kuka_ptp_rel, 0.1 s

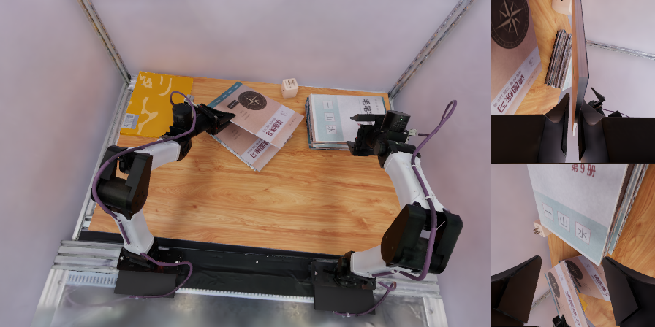R joints -9 93 67 -18 -5 81, 449 -326 167, 71 -3 -70, -70 -5 -71, 80. L joints -12 110 59 33 27 -85, 475 93 157, 73 -62 -28, 26 -13 96, 5. Camera -42 17 921, 41 1 -91, 7 -100 2

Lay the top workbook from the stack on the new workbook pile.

R: PTP_REL {A1 -0.43, A2 1.76, A3 1.73, A4 -1.45, A5 -0.36, A6 -0.80}
R: GRIP(80.5)
L: PTP_REL {A1 1.03, A2 1.03, A3 0.35, A4 0.22, A5 1.31, A6 0.47}
L: GRIP(0.0)
